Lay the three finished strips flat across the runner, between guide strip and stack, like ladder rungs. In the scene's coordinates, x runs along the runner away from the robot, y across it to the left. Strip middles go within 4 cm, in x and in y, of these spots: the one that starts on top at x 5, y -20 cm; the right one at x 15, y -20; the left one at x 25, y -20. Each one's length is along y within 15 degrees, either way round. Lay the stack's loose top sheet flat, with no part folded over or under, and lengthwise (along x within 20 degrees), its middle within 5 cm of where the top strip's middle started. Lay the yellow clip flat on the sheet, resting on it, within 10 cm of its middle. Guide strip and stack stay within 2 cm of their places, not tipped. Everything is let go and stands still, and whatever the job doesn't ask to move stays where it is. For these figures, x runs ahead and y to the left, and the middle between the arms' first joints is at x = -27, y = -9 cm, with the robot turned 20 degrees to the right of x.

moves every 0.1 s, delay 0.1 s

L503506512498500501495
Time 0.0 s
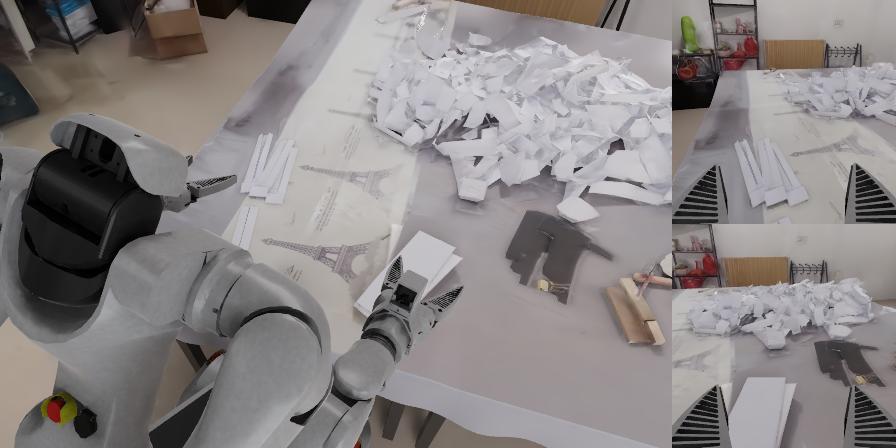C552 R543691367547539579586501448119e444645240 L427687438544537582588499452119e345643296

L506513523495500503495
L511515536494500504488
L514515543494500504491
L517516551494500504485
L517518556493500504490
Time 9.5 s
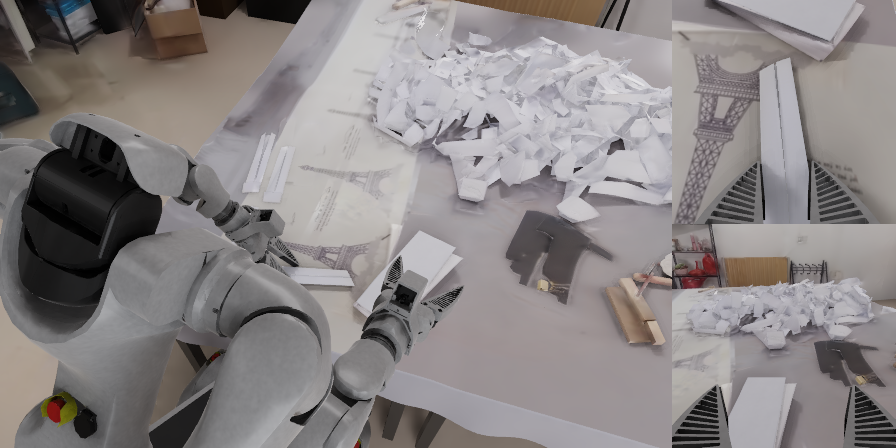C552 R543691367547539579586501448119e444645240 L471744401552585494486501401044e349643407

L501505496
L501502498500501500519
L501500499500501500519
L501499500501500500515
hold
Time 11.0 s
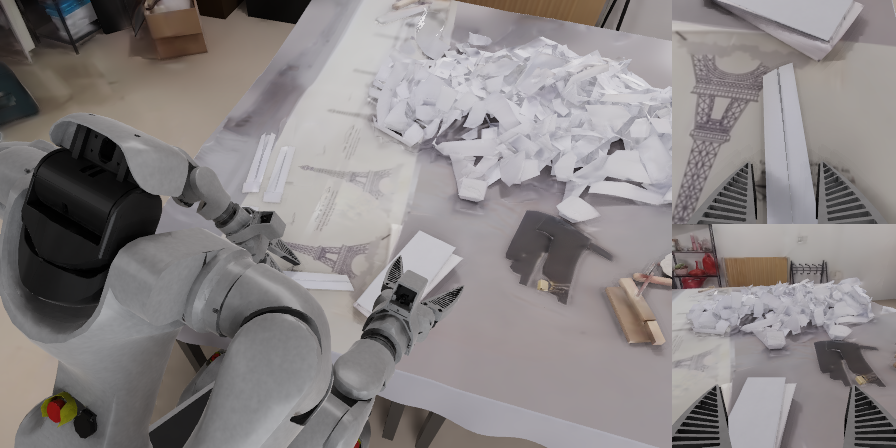C552 R543691367547539579586501448119e444645240 L471743401552585494486502401061e349644406

L493485530498484502500
L491496530497481503500
L491502527497481503500
L493503527497480503500
L494504526496480502500e508519494
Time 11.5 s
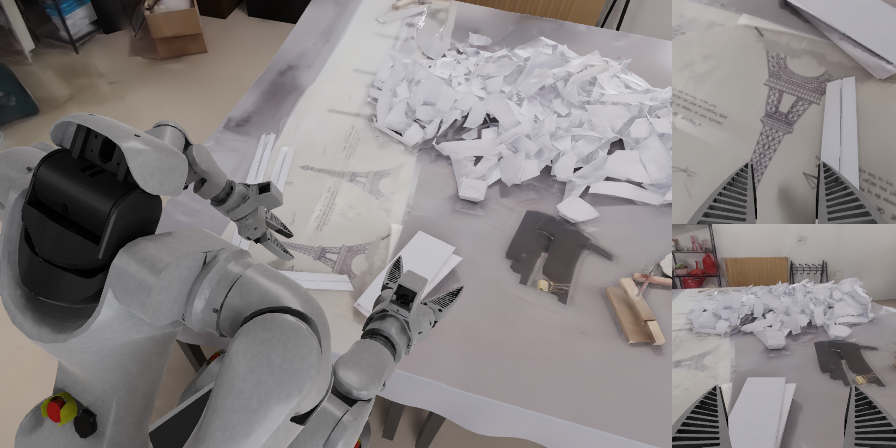C552 R543691367547539579586501448119e444645240 L468736418549587508515501401061e348648403

L495504525496481502500e509515498
L495500536498480502500
L496499534498480502500
L497501530497480502500e513508504
L497500532498480502500e509495512
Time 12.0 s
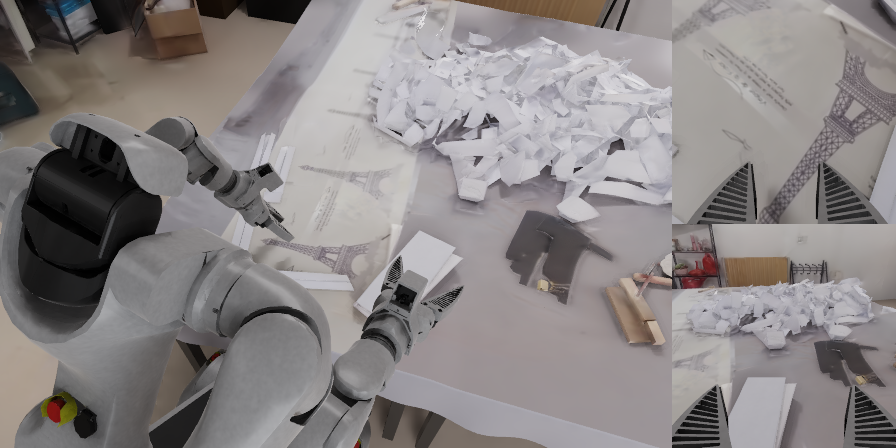C552 R543691367547539579586501448119e444645240 L464738432540589519548497412061e353657401

L495497540499479502500
L495497540499479502500
L495498539499479502500
L490490553502477502500
L491484560503476501500
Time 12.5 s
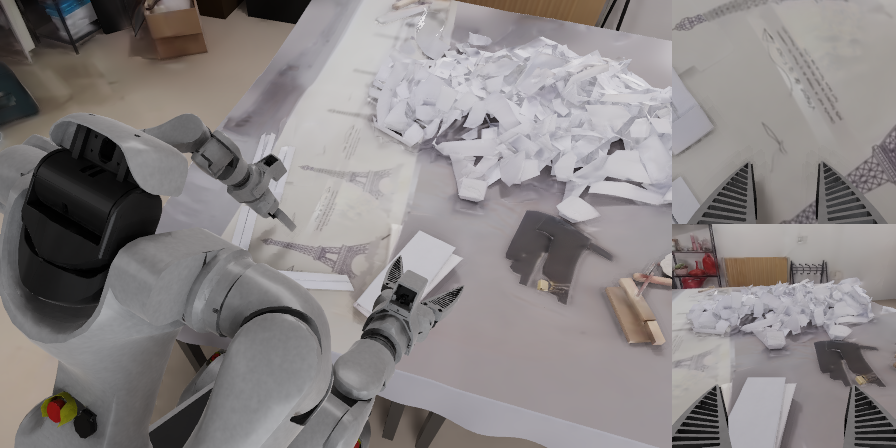C552 R543691367547539579586501448119e444645240 L462742442528593524574495433061e358644413

L495480562503476501500
L499478562504477500500
L502476562504477500500
L504476560504478500500
L506480555503479500500
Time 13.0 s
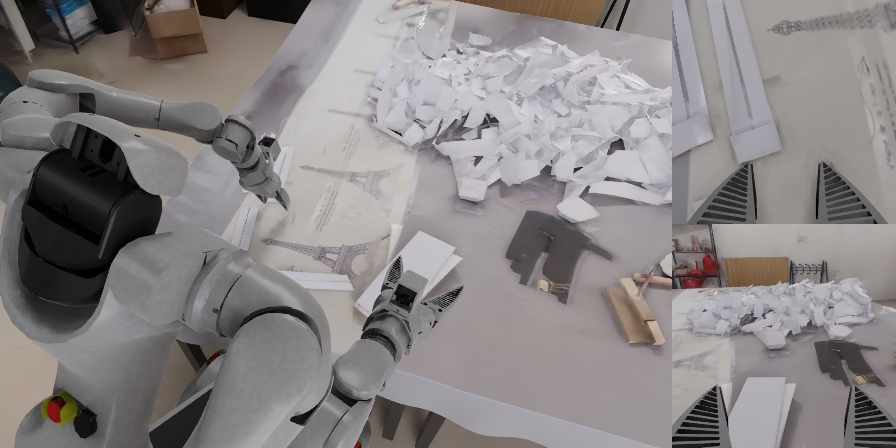C552 R543691367547539579586501448119e444645240 L455742461511595530594500465061e370620428

L504487549502479500500
L503492543502487499500
L501497536501496499500
L498503525e513489503
L499502515e512487503
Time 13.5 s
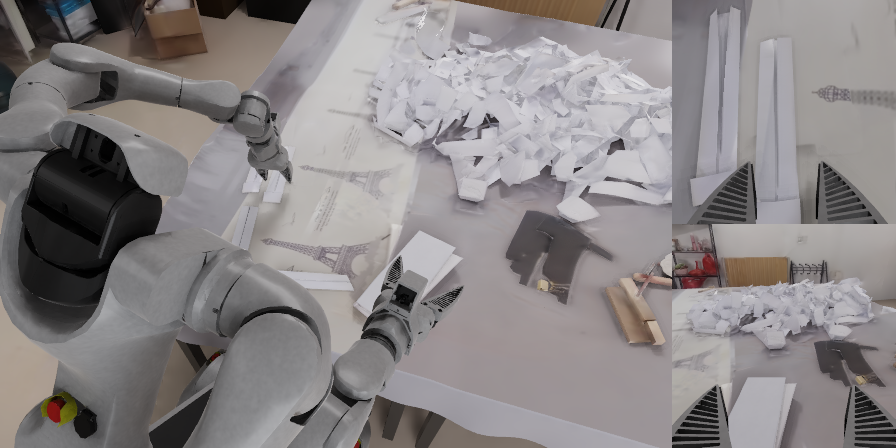C552 R543691367547539579586501448119e444645240 L454741480503594533599502486061e382612432

L503495517
L503497515
L499502511
L499503509e509493501
L499502506e510491501
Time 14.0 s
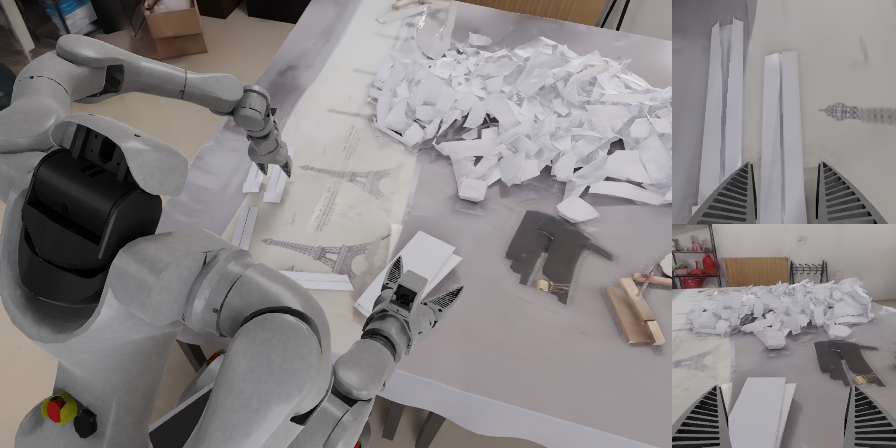C552 R543691367547539579586501448119e444645240 L453742486503594533599502486061e386609433

L503496510
L504496510
L500500507
L500501506
L500502505e509493501
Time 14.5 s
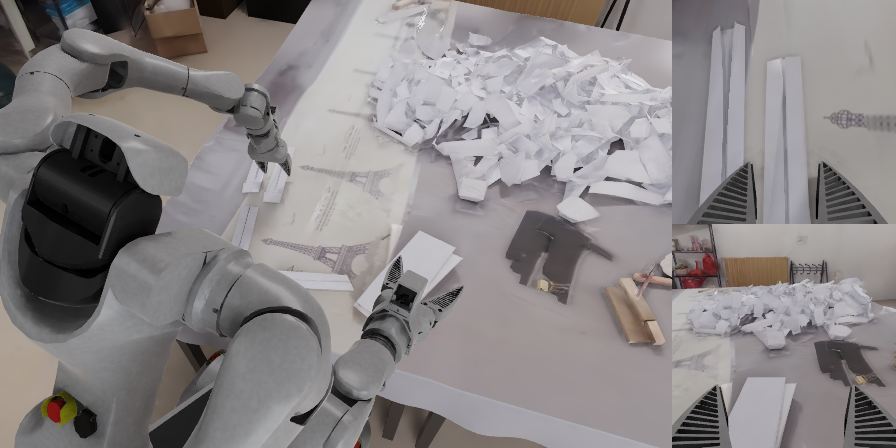C552 R543691367547539579586501448119e444645240 L453742490503594533599502486061e389607434

L500501502e508492500
L504494506
L504495505
L501499502
L501499502
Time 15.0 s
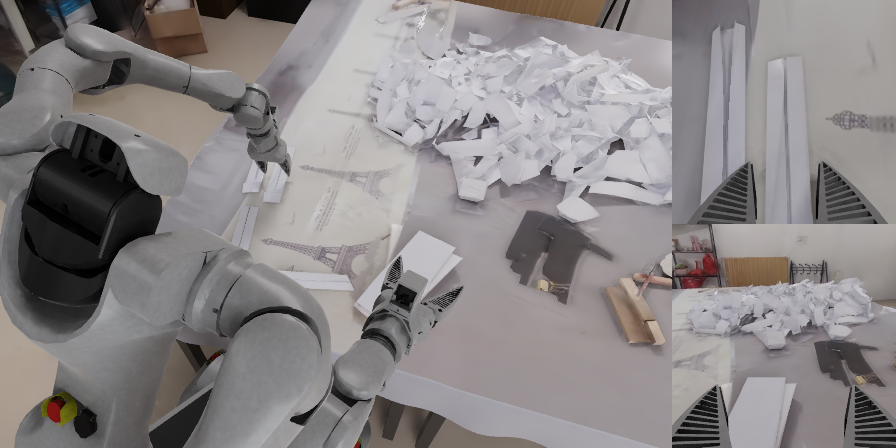C552 R543691367547539579586501448119e444645240 L453742490503594533599502486061e391605434

hold
hold
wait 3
L500502500
L500505500
L500506499
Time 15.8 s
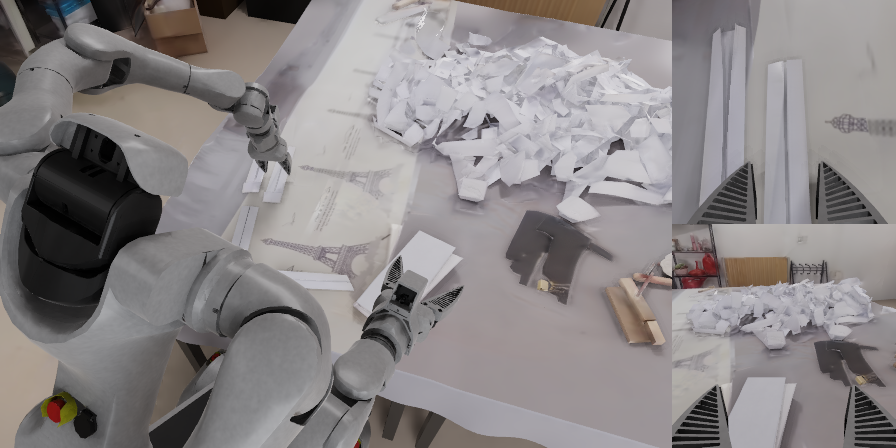C552 R543691367547539579586501448119e444645240 L453742491504594533599501486061e391605434

L500508498500499500500
L500508499e509499500
L500507499e510498500
L504501502
L504503501
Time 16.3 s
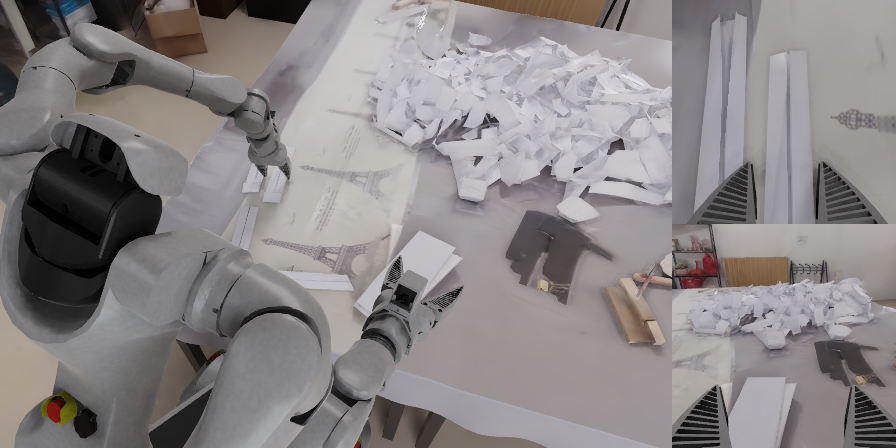C552 R543691367547539579586501448119e444645240 L453746491503594533599501488061e394606434

L501505499
L499504498
L499503499
L499503499e507497500
L499503499e508496500
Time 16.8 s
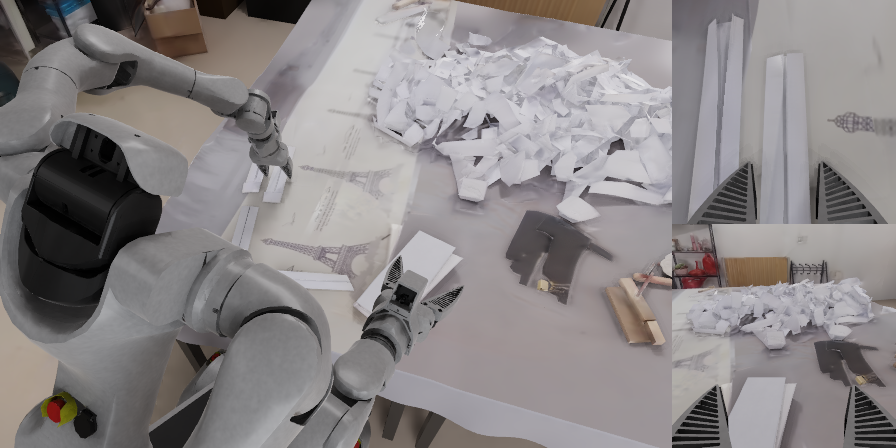C552 R543691367547539579586501448119e444645240 L454747491503594533599501488061e395606434

L500500500
L500500500
L499496500
L500496499
L499497500
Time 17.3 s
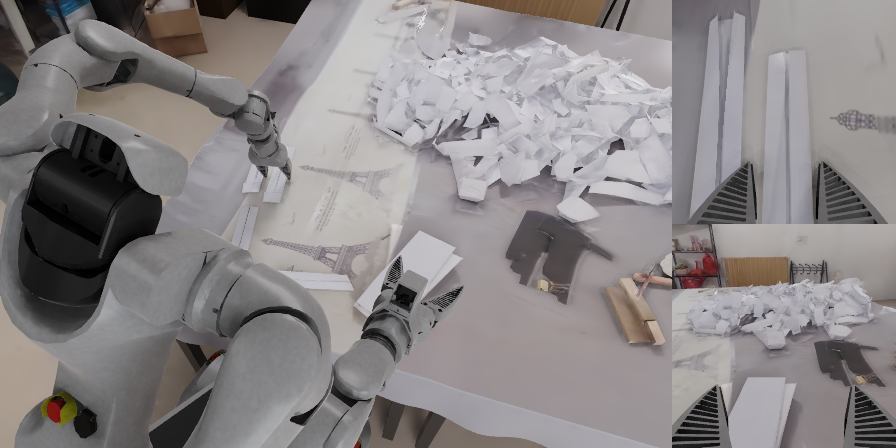C552 R543691367547539579586501448119e444645240 L453746491504594533599500488062e396605434

L498500499
L498500499
L499500499
L499500499
L499500499
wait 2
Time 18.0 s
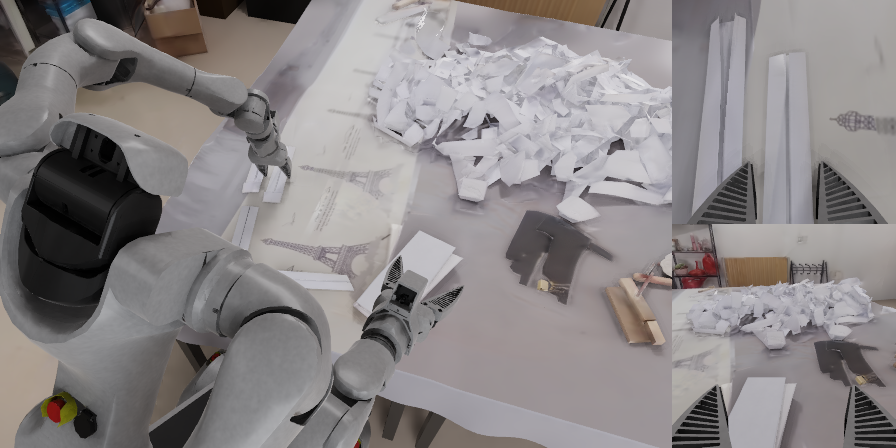C552 R543691367547539579586501448119e444645240 L453746491504594533599501488062e395604434

hold
hold
L500501500
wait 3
L500502500
L500502500
L500502500e506498500
L501502500e507497500
L503499502
L500500500
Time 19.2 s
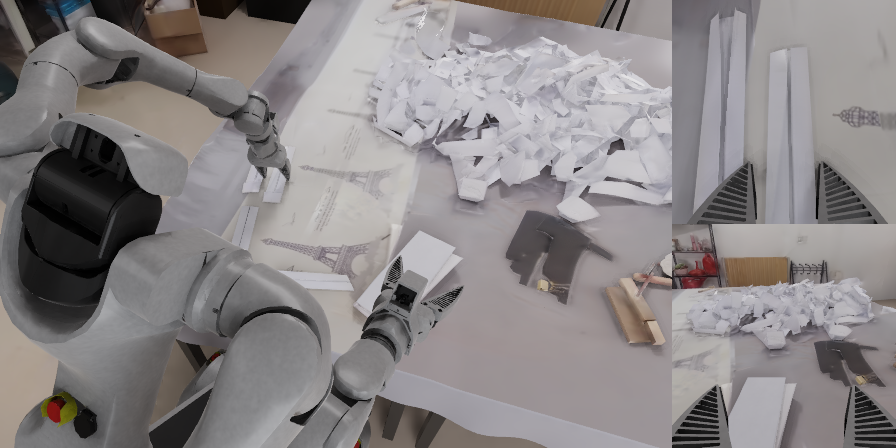C552 R543691367547539579586501448119e444645240 L452747490503594533599501487062e397604434

L500500500
hold
hold
hold
L500499501
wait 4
L500500500500500500469
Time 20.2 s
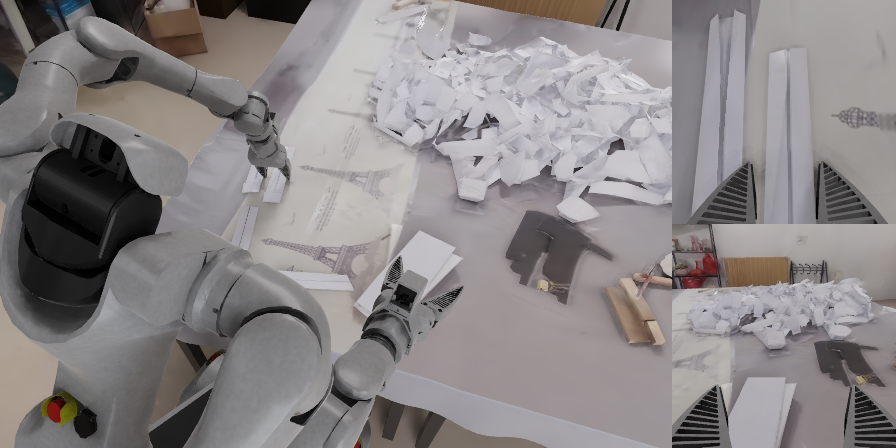C552 R543691367547539579586501448119e444645240 L453747490503594533599501487062e397603434

L500500500500501500469
L500500500500501500485
L500500500500500501486
L500500500500500501486
L502487494
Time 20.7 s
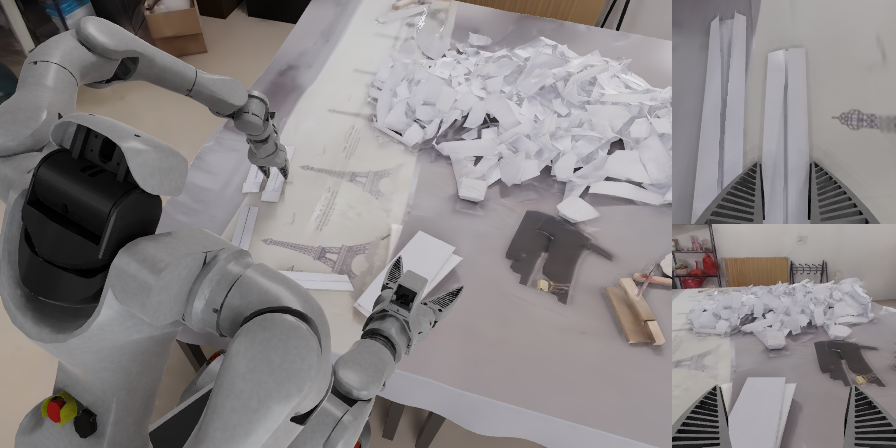C552 R543691367547539579586501448119e444645240 L453747491503594534599501487045e396603434

L503475489
L508472483500507500490
L512475479501514500490
L512486472500521500490
L515493469500525499490
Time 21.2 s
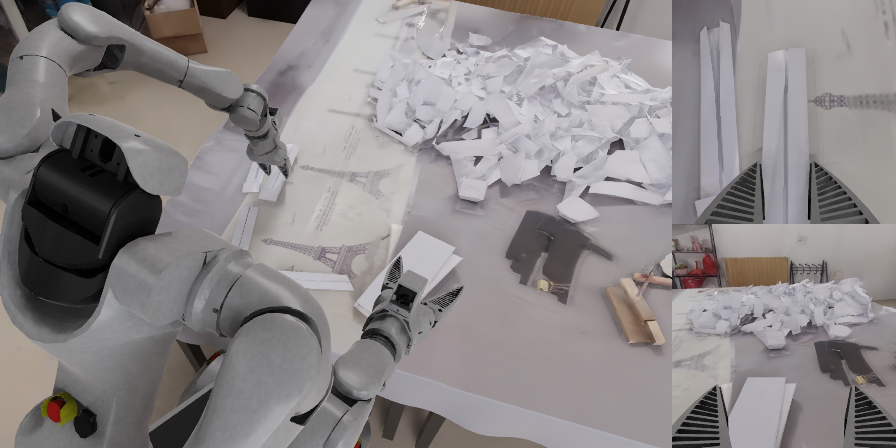C552 R543691367547539579586501448119e444645240 L456738482507594533596502474045e392596433

L514498467500526500490
L515498466499526500490
L514498466499526500490
L513499467500525500490
L513499466500525500490e494499499
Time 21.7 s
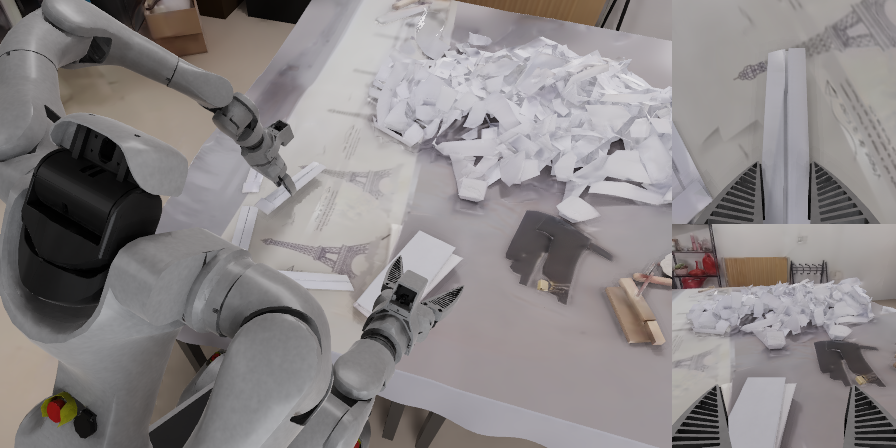C552 R543691367547539579586501448119e444645240 L463737466521594526575502434045e389592432

L513499466500526500490e495500500
L511502464499525501490
L511503464499525501490
L514501466500526500490
L513500465500526500490
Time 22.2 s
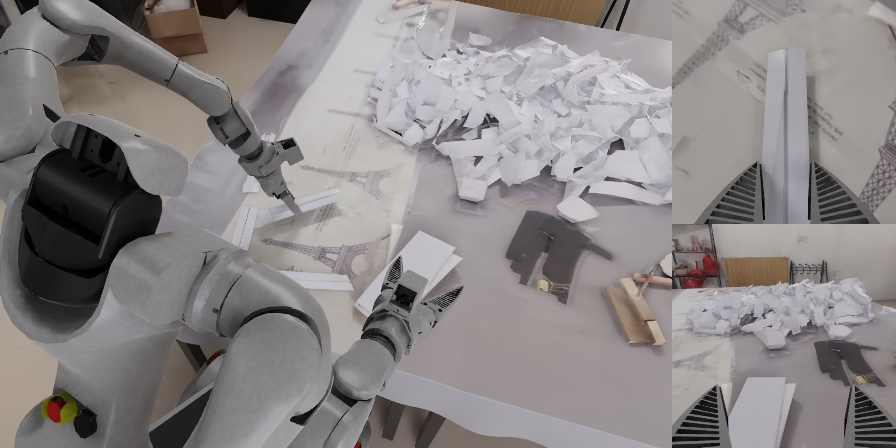C552 R543691367547539579586501448119e444645240 L470737450530594514538501408045e389591432

L512500465500526501490
L513500466500526501490e509501501
L513504467500526500490e510505501
L509510464499525501490
L508513469499516501490
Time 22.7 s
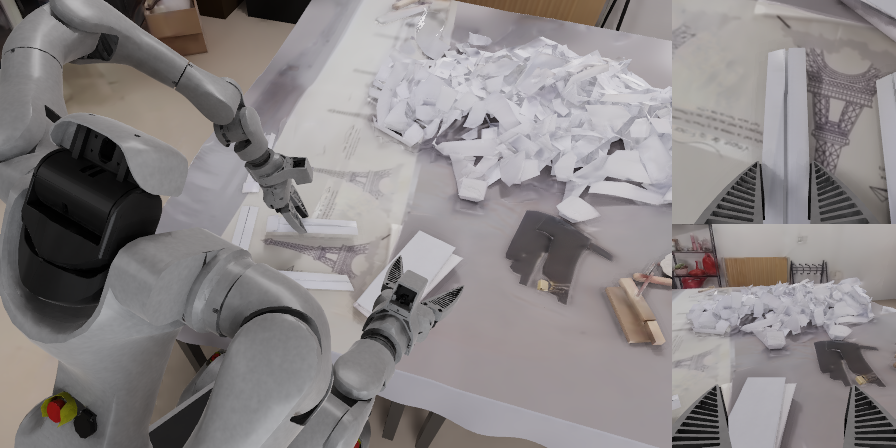C552 R543691367547539579586501448119e444645240 L476738434533594500493502400045e394590432

L510513476499508500490
L508514483
L507512489
L505510492
L504508493e501510502
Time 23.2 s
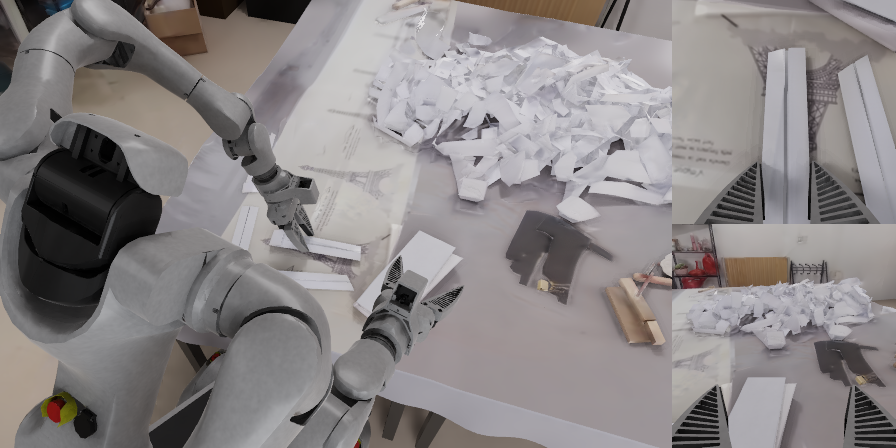C552 R543691367547539579586501448118e444645240 L479743425532595495482501402045e400594433

L504506495e500509501
L499507498
L499504500501500500518
L500502501501500500518
L501501500500500500515
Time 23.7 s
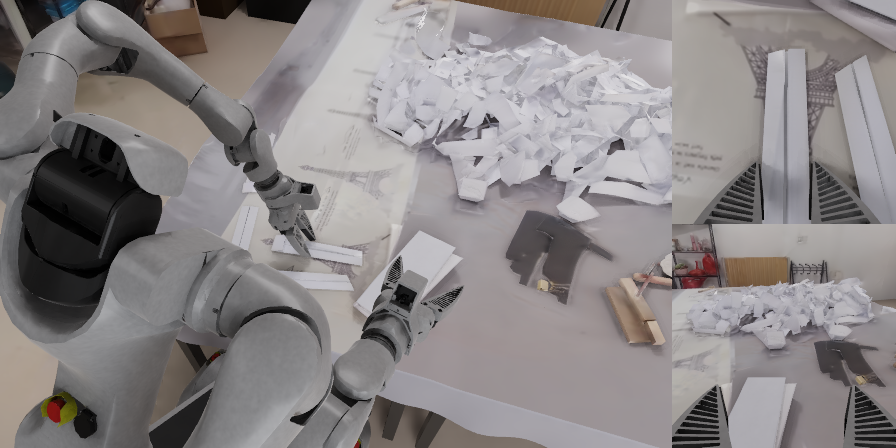C552 R543691367547539579586501448118e444645240 L480746423533594495482501402053e400597433

hold
hold
hold
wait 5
L497487504
L495475509
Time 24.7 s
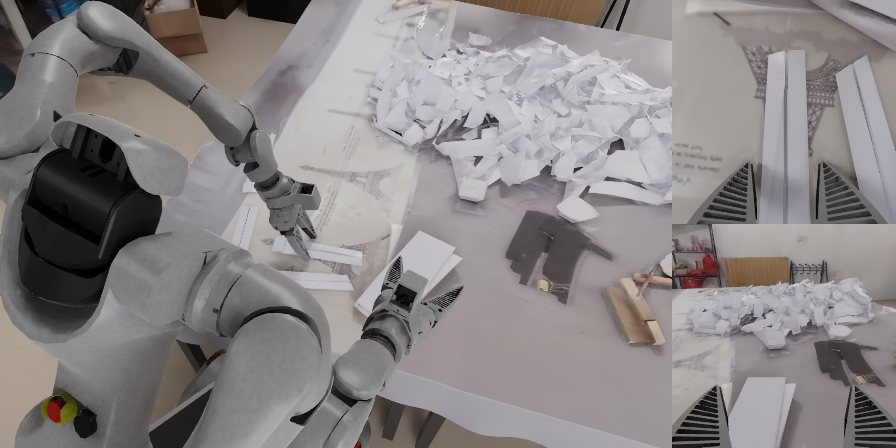C552 R543691367547539579586501448118e444645240 L480745423533594495482501402061e399596433

L489475523501490500500
L484481533501480500500
L481490538501475500500
L482495539501474500500e469509499
L480499538501474500500e471512499
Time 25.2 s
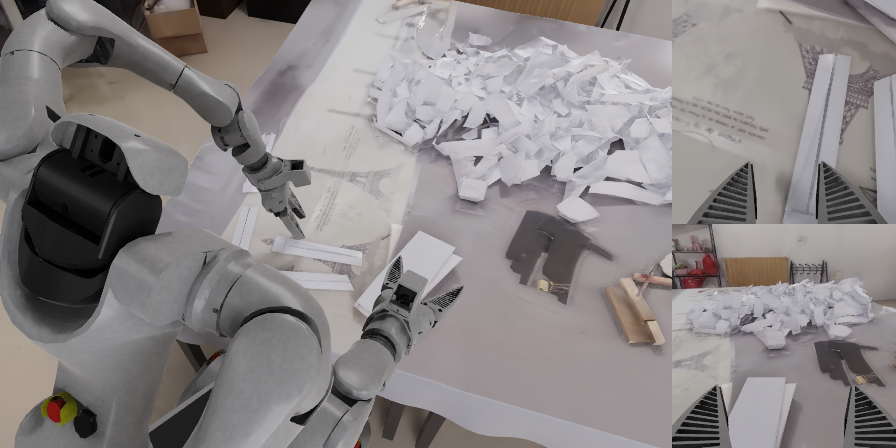C552 R543691367547539579586501448118e444645240 L474736435533594504508501400061e390592432

L474505536500473500500
L477503536500473500500
L481500538500473500500
L481500539500474500500
L480500539501474500500
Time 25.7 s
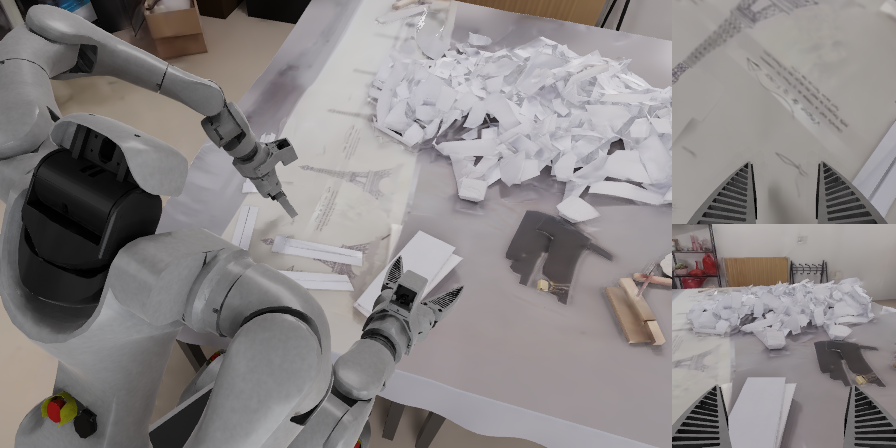C552 R543691367547539579586501448118e444645240 L464737453527595518552501415061e380597431

L480500539501473500500e487511498
L480500538501473499500e489512499
L475505535500473500500
L476503536500474500500
L479501538500474500500
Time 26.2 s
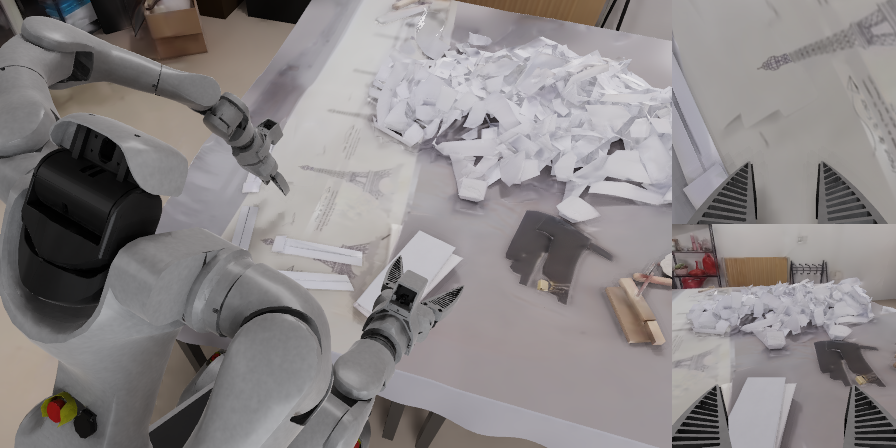C552 R543691367547539579586501448118e444645240 L454737471517594529585501447061e377600431

L479501537500473500500
L479502537501473501500
L479504537501474501500
L480506536500484500500
L479508536500493500500
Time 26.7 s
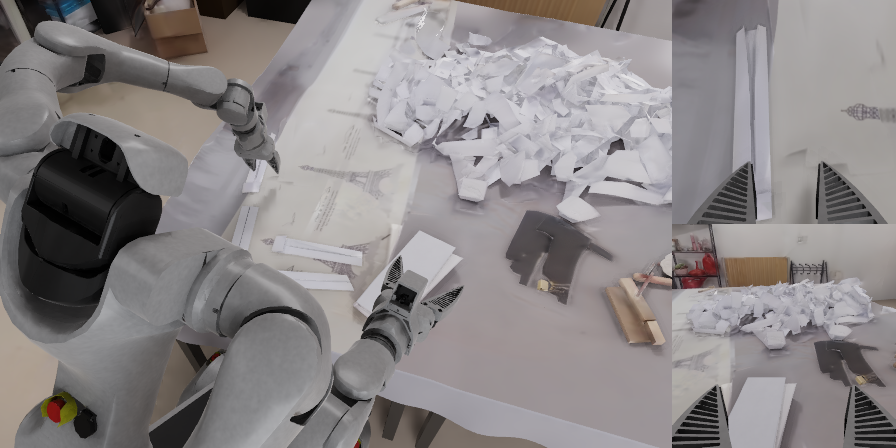C552 R543691367547539579586501448118e444645240 L445738489503594534599501488061e380603432

L482509529
L486508523
L490507517
L492506513
L495503506
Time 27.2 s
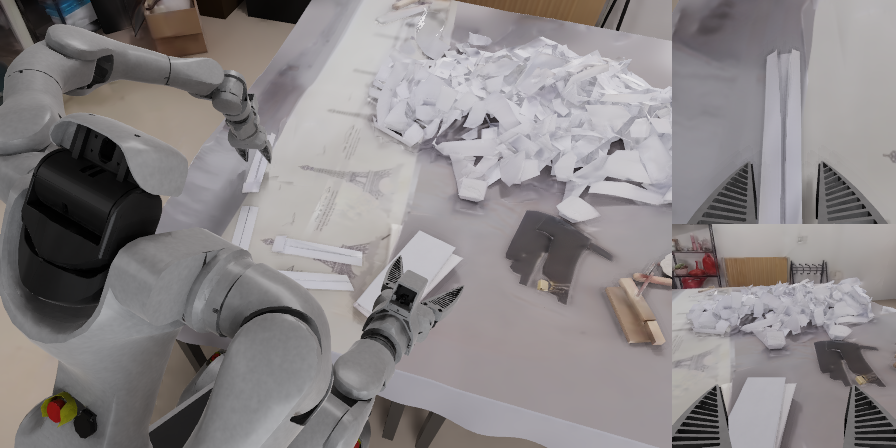C552 R543691367547539579586501448118e444645240 L438741502502594534600501492061e383605433

L497501502
hold
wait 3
L500503500
L500505500
L499507499
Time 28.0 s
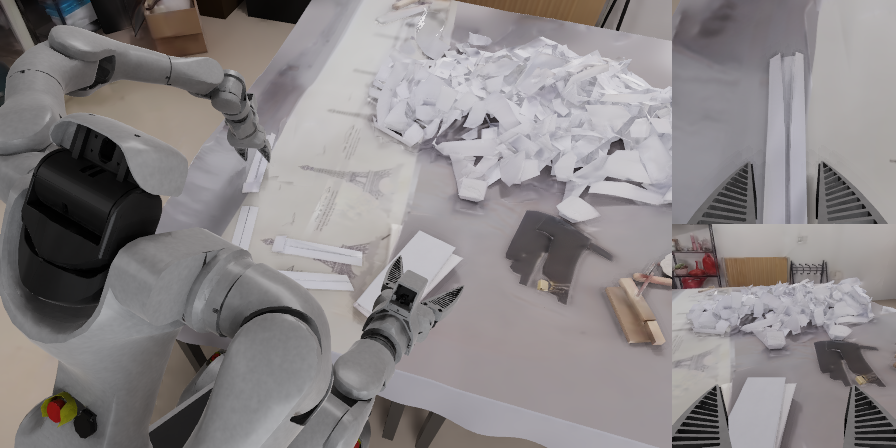C552 R543691367547539579586501448118e444645240 L437742503502594534600501492061e384606433

L499507500
L499506501500501501500
L500506501
L500506499
L499507499
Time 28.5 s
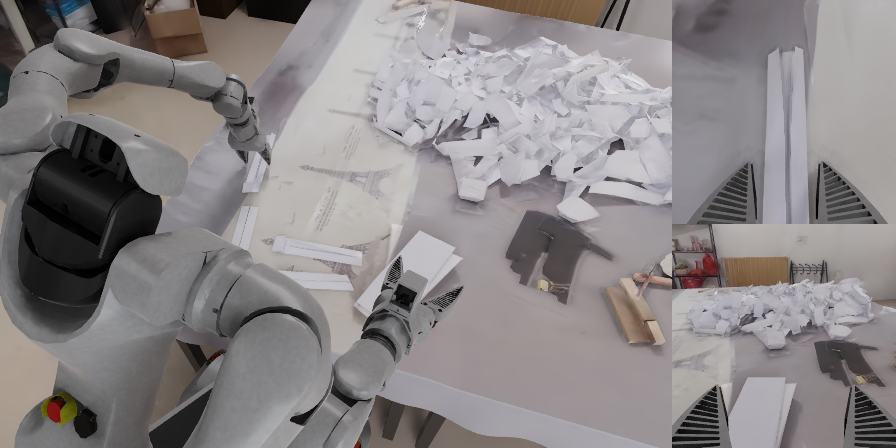C552 R543691367547539579586501448118e444645240 L437745503502594533600502491061e386607433

L499505500
L499503500
L500502501
L500502501
L500502501
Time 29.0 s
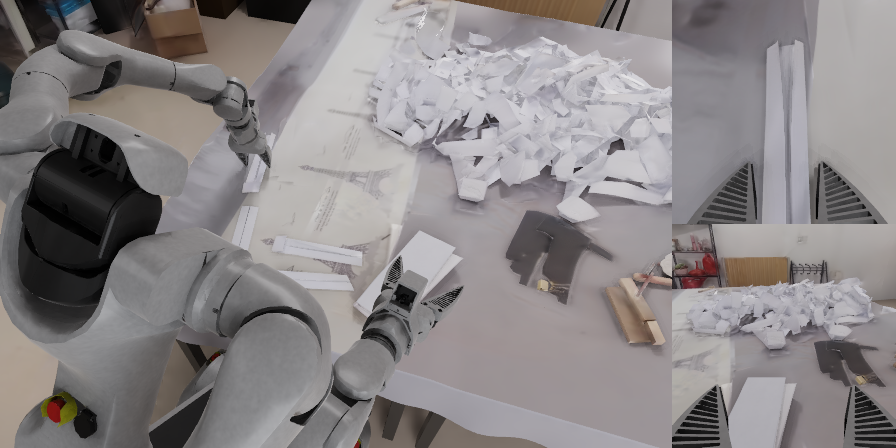C552 R543691367547539579586501448118e444645240 L437747503501594533599502490061e387608433

L500502502
L499502502
hold
L499501501
L500500500
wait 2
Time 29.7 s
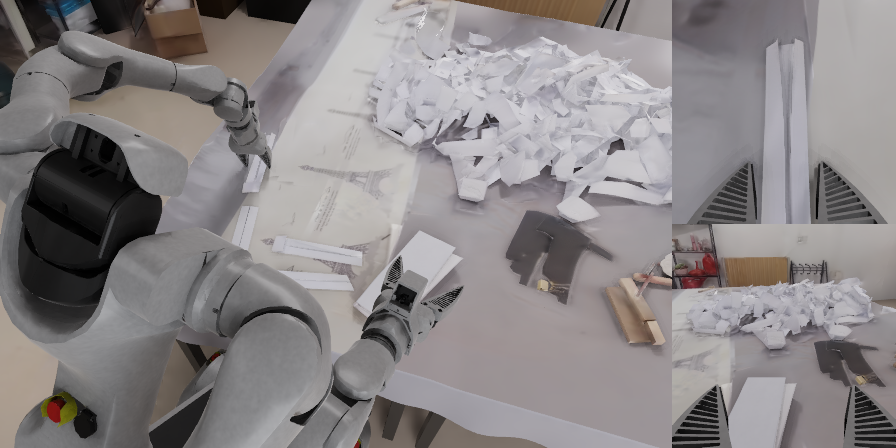C552 R543691367547539579586501448118e444645240 L437747503502594533599502490061e387608433

hold
hold
L499499501
hold
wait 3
L500500500500500500469
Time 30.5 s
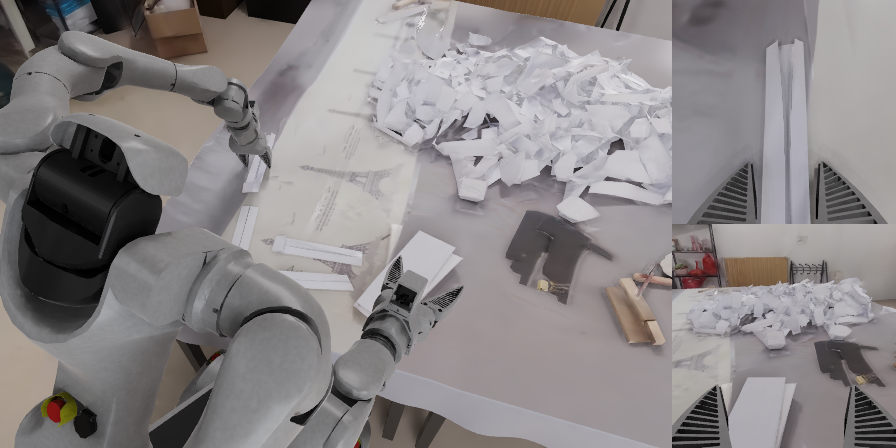C552 R543691367547539579586501448118e444645240 L437747503501594533600502490061e387608433

L500500500500500500469
L500499500500500500485
L500499500500500500489
L500499500500500500489
L500500500500500500489
L504487496
L507474493
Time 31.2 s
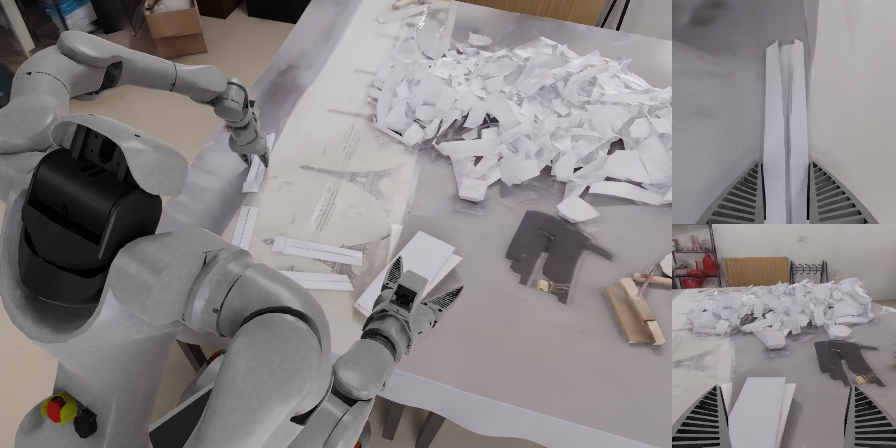C552 R543691367547539579586501448118e444645240 L437746502501594533600502490042e386608433

L515471487500508499490
L520475482500515498490
L523486475500522499490
L524494473500525499490
L525499471499526500490
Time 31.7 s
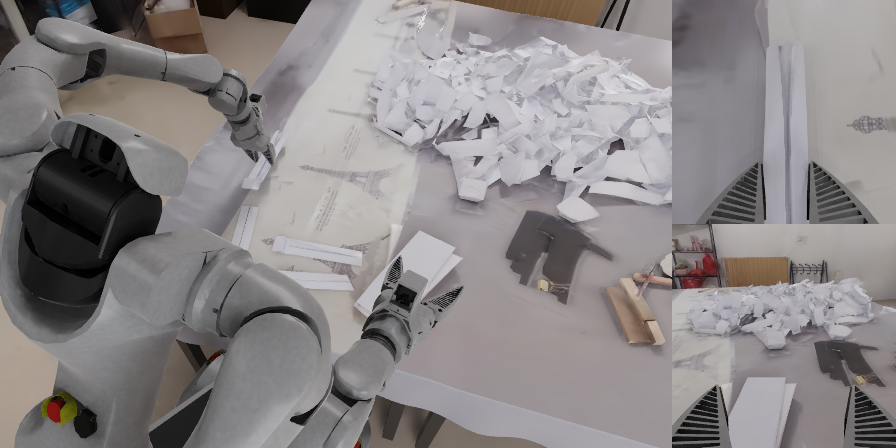C552 R543691367547539579586501448118e444645240 L445737494509594533595502468043e381601432

L524499471499526500490
L525499471499527500490e498500499
L525500470499527500490e499501500
L521505467499526500490
L521504466499526501490
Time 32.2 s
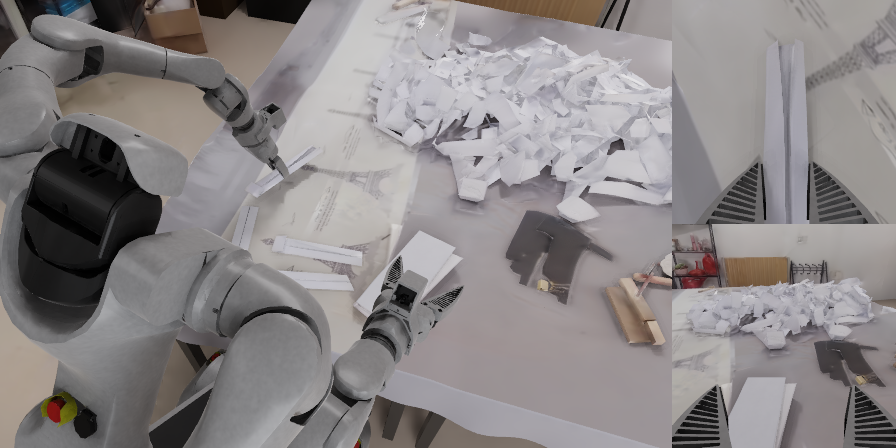C552 R543691367547539579586501448118e444645240 L457736482523594525570502429043e381600432

L524501468499526501490
L525499470499526500490
L524500469499526500490
L524500469499526500490
L524500470500527500490e514502502
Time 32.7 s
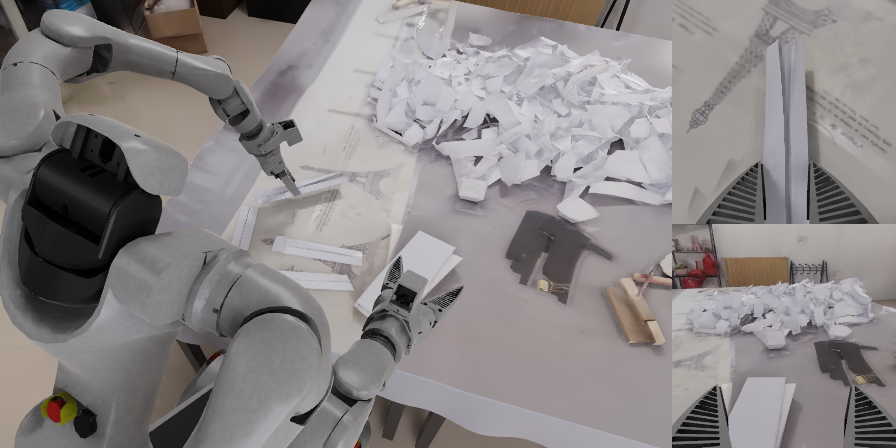C552 R543691367547539579586501448118e444645240 L469737467532594512532501405043e385598433

L526500471500527500490e515503502
L524505468499526501490
L523508469499526500490
L521511474499517500490
L518513479499509500490
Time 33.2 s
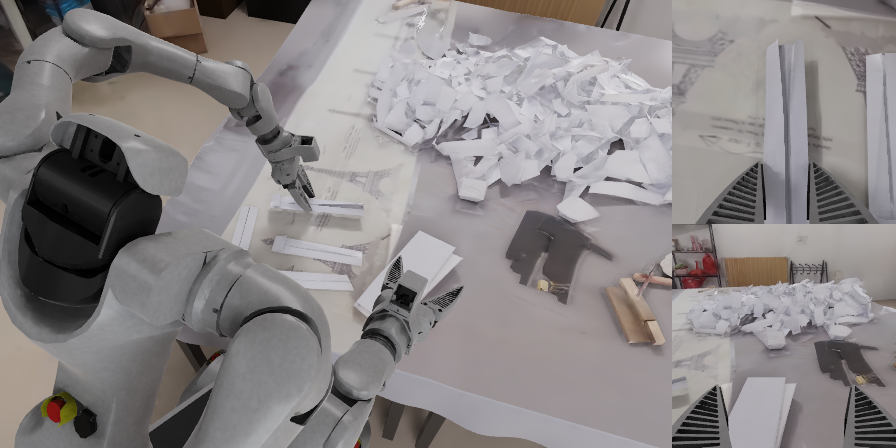C552 R543691367547539579586501448118e444645240 L480738454533594497488501401043e394599433

L512514484500504500490
L509513488
L506511491
L505509492
L504506495
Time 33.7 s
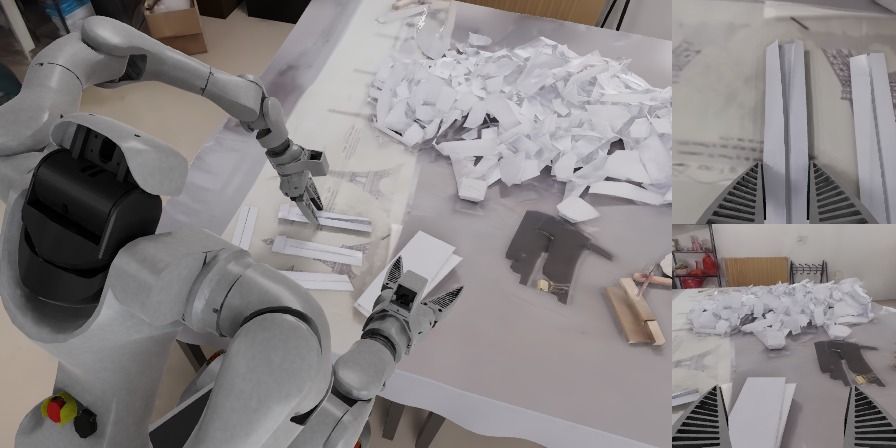C552 R543691367547539579586501448118e444645240 L485744448533594495482502402043e399603434

L503505496
L503503498499500500521e499506500
L502501498499500500521
L496503498500500501516
L496503499
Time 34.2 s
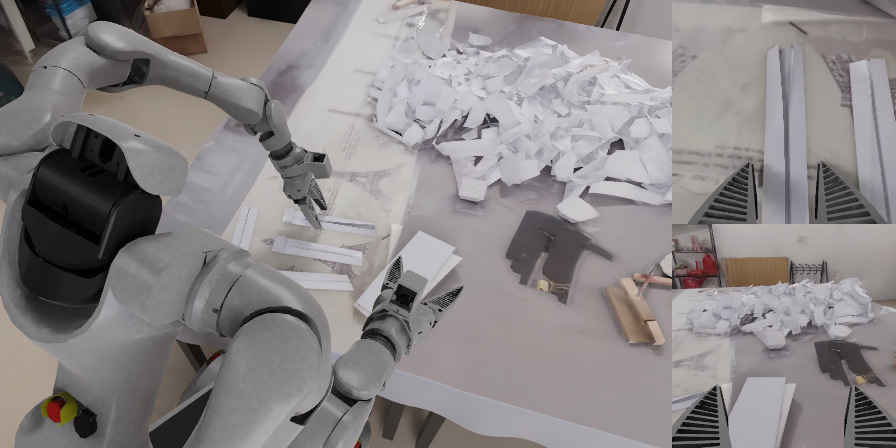C552 R543691367547539579586501448118e444645240 L487745447534594495482501402061e400605434

L498502500
L498502500
hold
hold
hold
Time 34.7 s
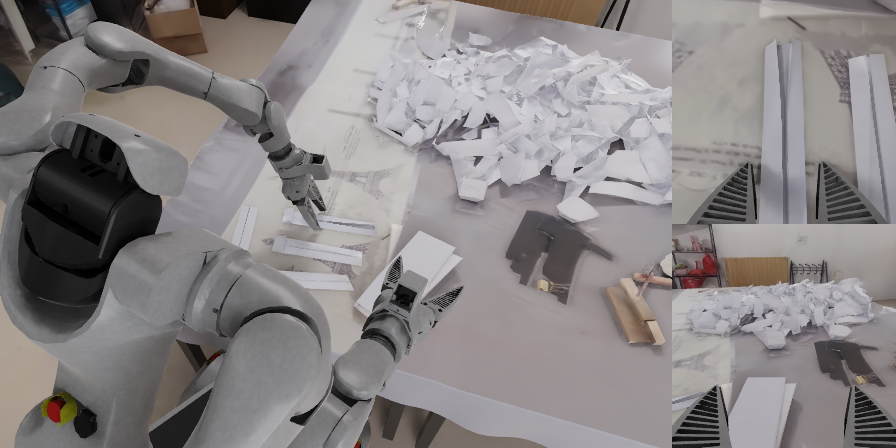C552 R543691367547539579586501448118e445647241 L486745447533594495482501402062e399604434

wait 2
R512505504499502501500 L501486499
R523510507498504502500 L502472497
R537513512497506503489 L506458492500499499495
R544515516497507503489 L509452486500500500495
R550516520497508503486 L517464470501505501493
R554517521496508503492 L524478456501510501500e515495499
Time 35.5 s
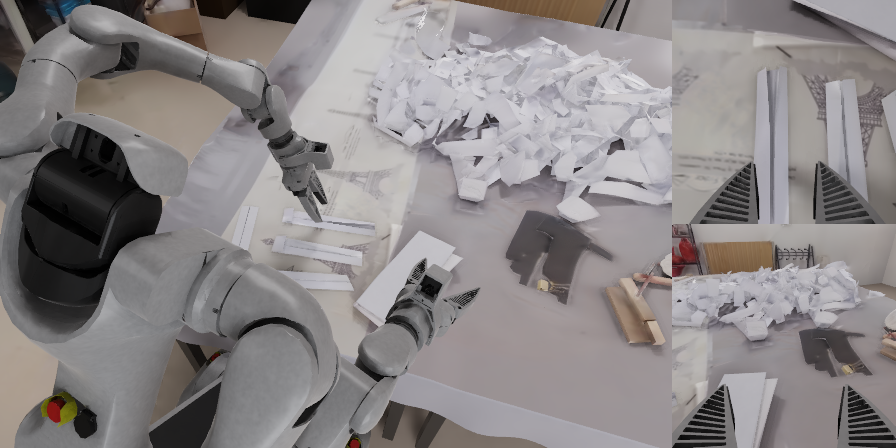C552 R557699371551546572581502441104e454666253 L489731442533594495481501402056e398597433

R556516522496508504486e554551564 L527492443501512502494e525504499
R556515523497508504491 L524502441501512503500
R556515523497508503486 L525503438500513504495
R556517522496508504491 L527500439500513503500
R557517520496509504486 L528500441501513503494e542510489
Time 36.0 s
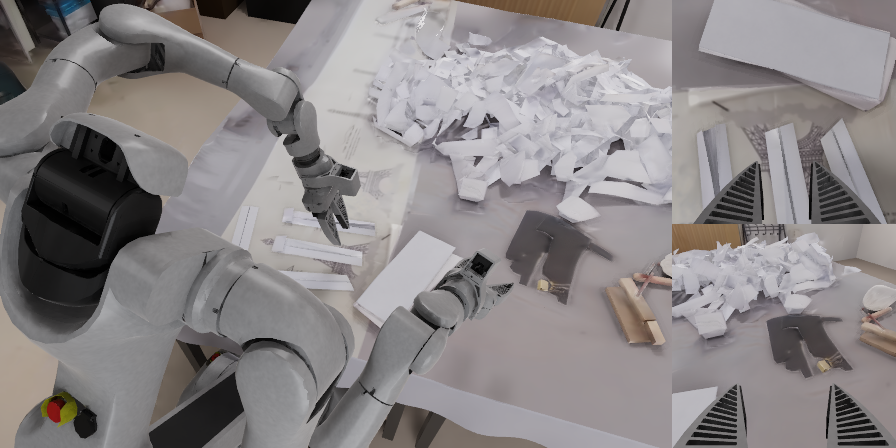C552 R583710380556556560572503430080e477687282 L502726416528596491462502408046e412596431

R558516519496509503492 L527501441501512503500e543511486
R555515518496509503488 L524505440500512503494
R552515516496508503493 L526503440500513503500
R543511514497507503491e535493535 L523506447500510503500
R536508511497506502495 L521511454501507502500
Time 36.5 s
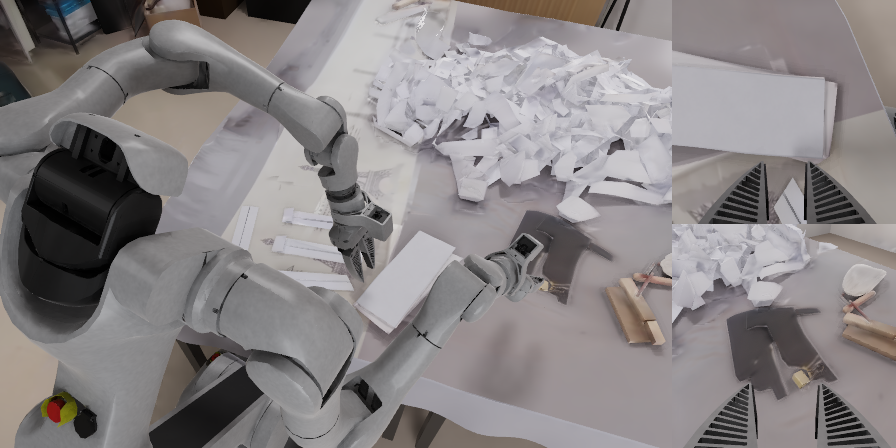C552 R608721389560564548561501421059e495688307 L516727389522597487444502417037e432599423

R527505508498504501494 L514515465500504501500
R521504508499503501500 L510514472
R513500504 L507512481499500500495
R507497502 L505511485499500500495
R504497499 L502507491e507501493
